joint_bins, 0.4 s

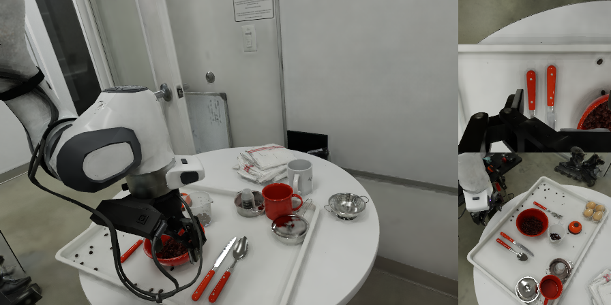R joints -24 14 4 -151 -7 166 -17, 405 -131 151, 0 -1 -100, -10 99 -1, 85. Camera 120 -516 576, 72 55 -43, 54 -83 -14

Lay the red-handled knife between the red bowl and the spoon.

130 125 126 127 131 127 126 255
